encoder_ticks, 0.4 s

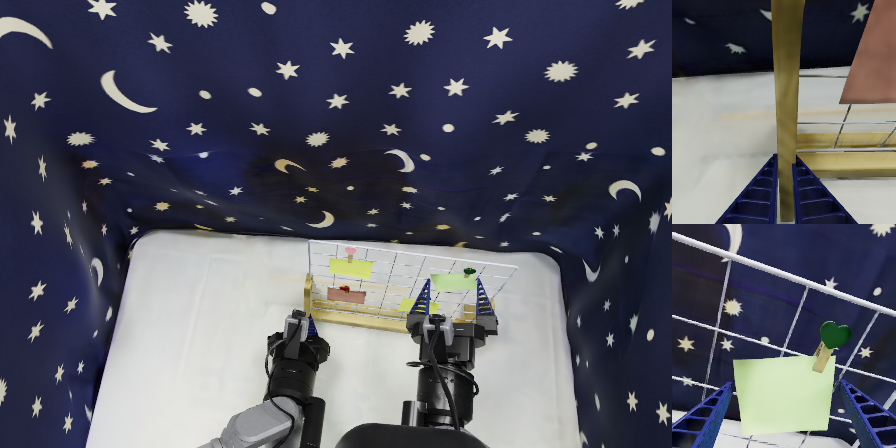R joints -12 -30 48 -129 59 67 -39, 447 -148 302, 100 -6 1, -6 -94 35, 85. L joints -18 32 -55 -103 -40 56 6, 440 117 74, 90 -6 -42, -6 -100 0, 13. Camera 75 54 1230, 45 1 -89, 7 -100 2
1907,1707,2589,577,2714,2812,1610,85,1847,2417,1418,881,1590,2690,2112,13

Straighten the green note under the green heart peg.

1906,1704,2587,577,2710,2807,1610,68,1847,2417,1418,881,1590,2690,2112,8
